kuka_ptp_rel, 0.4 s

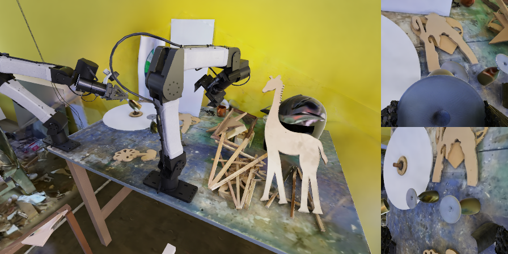R joints -24 87 84 -80 -49 -16, 305 -303 244, 38 66 -65, 6 -72 -69, 80. L joints -56 54 41 -17 -19 -34, 222 73 211, 72 -49 -49, -37 -87 33, 59. Camera -400 -589 535, 78 38 -50, 44 -90 0

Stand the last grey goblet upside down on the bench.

R: PTP_REL {A1 -8.71, A2 -0.84, A3 -0.39, A4 -3.57, A5 3.17, A6 -13.56}
R: GRIP(80.4)
L: PTP_REL {A1 -3.92, A2 1.30, A3 2.96, A4 -8.49, A5 -1.88, A6 -3.83}
L: GRIP(47.2)
